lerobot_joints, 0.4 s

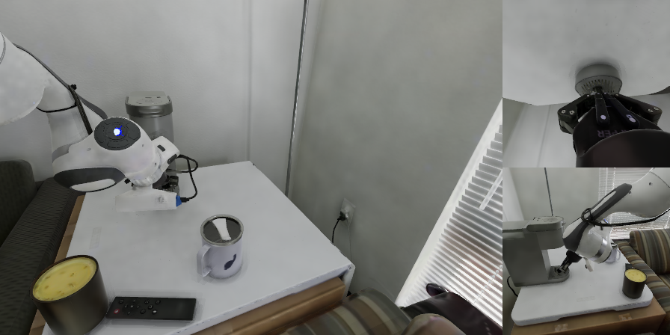R joints 1 74 26 -73 36 180 -76, 794 248 39, 50 41 -76, -63 77 0, 0. Camera 408 -302 442, 77 46 -45, 54 -84 5
{"j1.pos": 0.5, "j2.pos": 73.7, "j3.pos": 25.8, "j4.pos": -73.4, "j5.pos": 35.8, "j6.pos": 179.6, "j7.pos": -75.6, "grip.pos": 0}

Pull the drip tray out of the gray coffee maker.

{"j1.pos": -3.7, "j2.pos": 70.1, "j3.pos": 27.4, "j4.pos": -81.0, "j5.pos": 36.1, "j6.pos": 180.9, "j7.pos": -78.0, "grip.pos": 0}
